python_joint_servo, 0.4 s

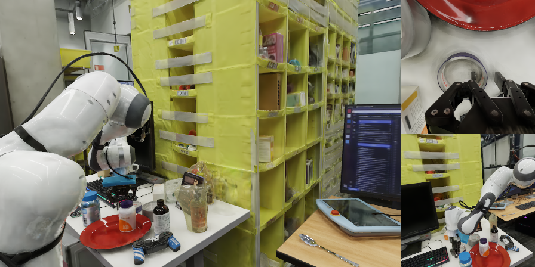R joints 9 52 31 -93 -36 136 16, 551 397 18, 0 0 -100, -64 77 0, 42. Camera -182 -480 496, 85 51 -13, 51 -86 -4
arm.servo_j([0.151, 0.916, 0.537, -1.628, -0.629, 2.373, 0.286])
arm.gripper.move(0.042)

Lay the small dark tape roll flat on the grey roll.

arm.gripper.move(0.002)
